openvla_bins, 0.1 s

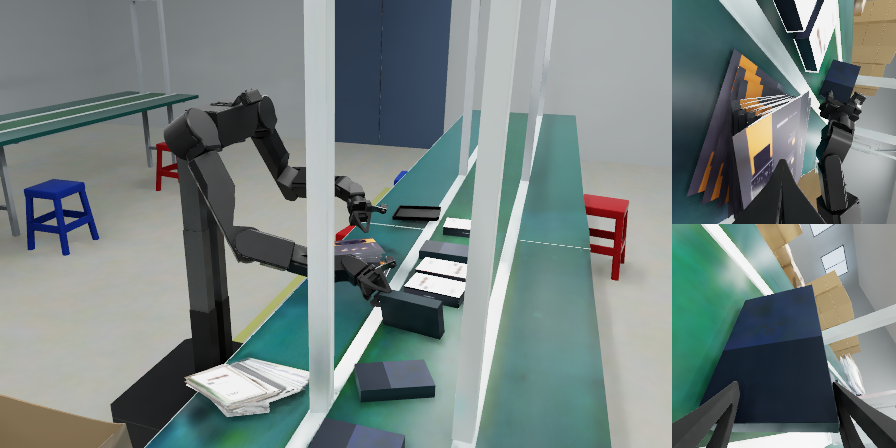R 150 205 1642, 63 44 -64, -25 -66 -70, 71. L 103 20 2051, 22 76 -61, 13 -65 -75, 0. Camera 832, 0 -94 -34

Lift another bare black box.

131 123 131 137 130 124 177 128 128 128 128 128 128 0
